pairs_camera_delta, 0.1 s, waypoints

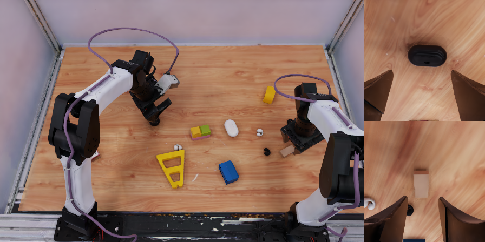R 364 80 974, 26 42 87, 46 73 -50, 48. L -115 -40 1046, 32 32 89, 51 73 -45, 85. Camera 943, -3 -50 -86

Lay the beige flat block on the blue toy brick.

R: position x=-1 y=-4 z=-1 rotation rx=+1.3 ry=-0.6 rz=+0.3 grip=+1 | L: position x=+3 y=+4 z=-1 rotation rx=-0.6 ry=+0.3 rz=+1.4 grip=+1
